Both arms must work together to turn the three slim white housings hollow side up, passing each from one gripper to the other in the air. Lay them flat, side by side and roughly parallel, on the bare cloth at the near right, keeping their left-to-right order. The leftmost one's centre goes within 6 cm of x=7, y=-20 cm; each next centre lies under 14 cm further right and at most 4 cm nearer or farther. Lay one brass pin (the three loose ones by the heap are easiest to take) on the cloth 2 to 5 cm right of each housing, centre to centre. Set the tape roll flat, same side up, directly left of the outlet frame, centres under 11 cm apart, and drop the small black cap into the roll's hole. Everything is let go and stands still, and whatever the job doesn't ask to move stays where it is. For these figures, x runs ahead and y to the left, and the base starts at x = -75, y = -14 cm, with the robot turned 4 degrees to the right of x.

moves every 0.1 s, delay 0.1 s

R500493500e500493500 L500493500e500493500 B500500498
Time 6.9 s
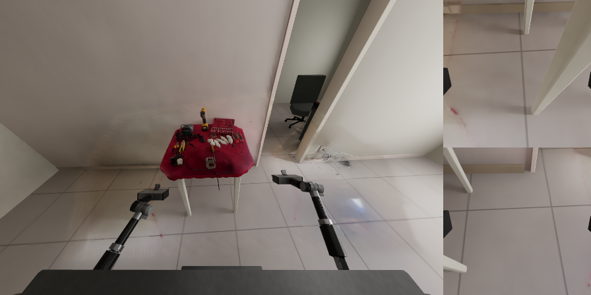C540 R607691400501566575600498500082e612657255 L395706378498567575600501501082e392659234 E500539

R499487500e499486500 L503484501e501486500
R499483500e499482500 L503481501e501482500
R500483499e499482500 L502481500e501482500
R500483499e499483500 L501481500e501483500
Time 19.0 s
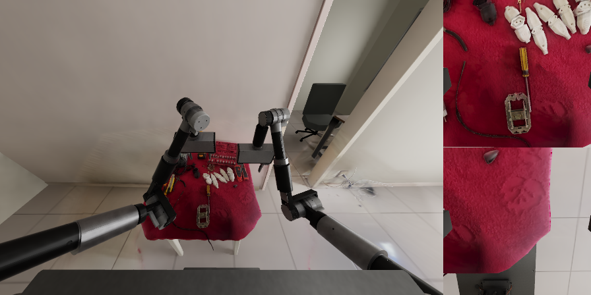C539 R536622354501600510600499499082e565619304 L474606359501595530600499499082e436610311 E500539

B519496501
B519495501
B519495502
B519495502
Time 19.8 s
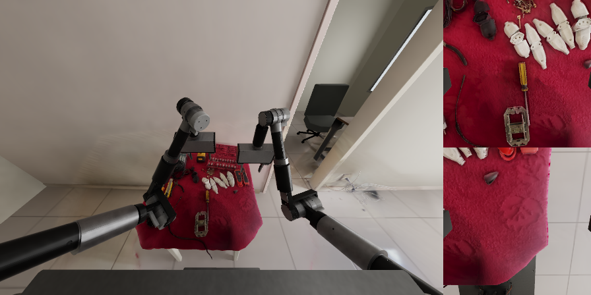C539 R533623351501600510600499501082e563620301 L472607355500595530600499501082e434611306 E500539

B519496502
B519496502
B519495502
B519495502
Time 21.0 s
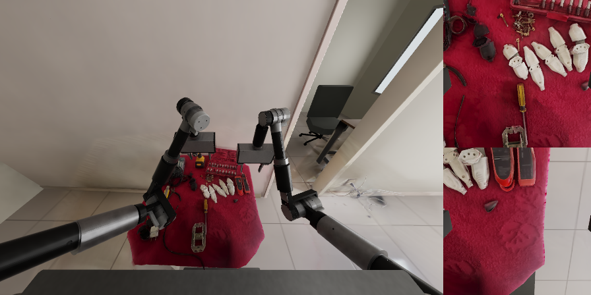C539 R535621354501600510600499500082e565618304 L474606358500595530600499500082e436609310 E500539

hold
hold
hold
hold
R499502499500495500460 L496505502499504501460
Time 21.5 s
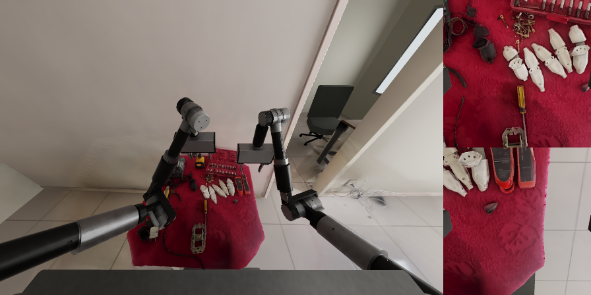C540 R537622351501600510600499500082e567619301 L476607356501595530600499500082e437610308 E500539

R498505498499491500460 L493511503498508502460
R497510497499483499477 L485520505495515504465e464504511
R494513496500476499488 L479528507493522505476e451504514
R493518494499470498500 L470535511493527507493
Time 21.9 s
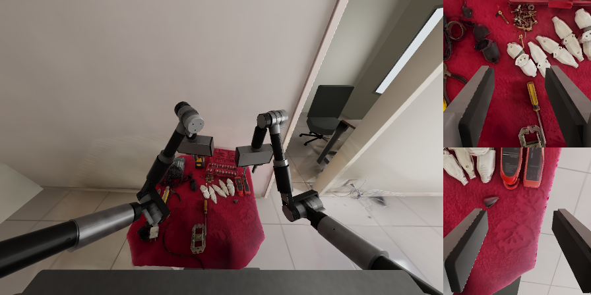C540 R535625350499600509598499521037e569621301 L472613358503597525598502481027e428611310 E500539

R492521493499465498500e521508501 L467542512491532508500
R492522493499464498500e522507502 L466544512491532509500
R493522493499463498500 L465544512491532509500e451497505
R492522493499463498500 L465544512490533509500e455493505
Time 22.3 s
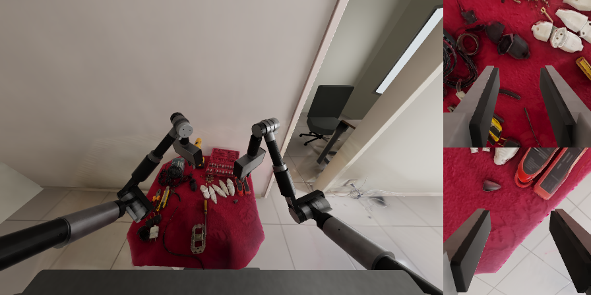C540 R530633348497600507572497569035e576624301 L459631362500599511576507435023e407613313 E500539

R492522493499463498500 L464543511490533509500
R492521493499463498500 L465544513491532508500
R493521493499464498500 L466545514491532508500
R493522494499464498500 L475542515494520506500
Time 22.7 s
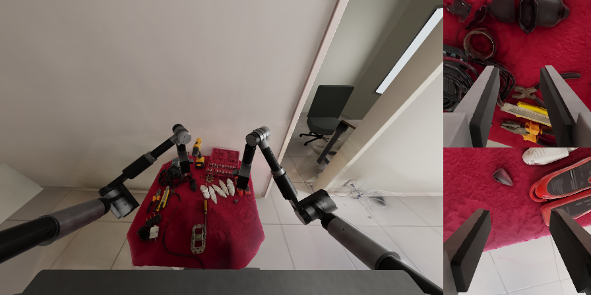C540 R525643344496600504521497598035e582626301 L444650368491600499532502405023e393610314 E500539

R492522494500463498500 L484539517497508503500
R492521493500463498500 L492527513498503501500
R492521493499464498500 L496517508
R494527495499472498500e503506495 L498508504e505506497
